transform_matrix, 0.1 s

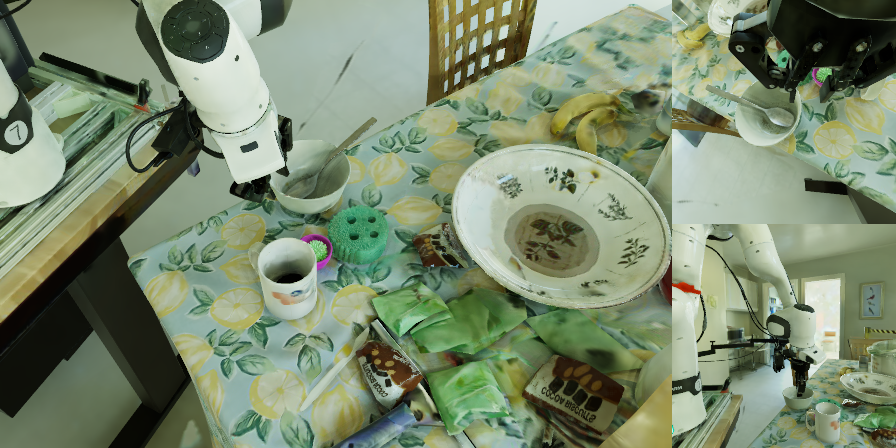R 378 152 115, -1 32 -95, -2 -95 -32, 36. Camera 729 -345 749, -28 57 -77, 90 44 0
matrix: 1.000 -0.015 -0.012 0.378 -0.011 -0.948 0.317 0.152 -0.016 -0.316 -0.948 0.115; gripper: 0.036

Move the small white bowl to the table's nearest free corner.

matrix: 1.000 -0.012 0.002 0.383 -0.012 -0.948 0.318 0.154 -0.002 -0.318 -0.948 0.115
